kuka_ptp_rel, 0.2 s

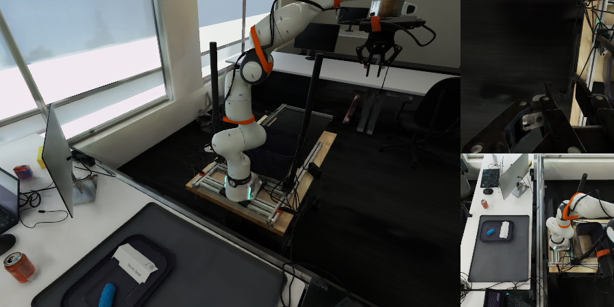R joints 58 -7 52 -64 4 66 -74, 205 -417 690, 0 -11 -99, -11 99 -11, 30. Camera -782 -523 951, 66 48 -58, 59 -81 0

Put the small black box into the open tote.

PTP_REL {A1 -5.90, A2 -0.34, A3 12.27, A4 0.62, A5 0.15, A6 -0.34, A7 -2.07}
GRIP(30.3)
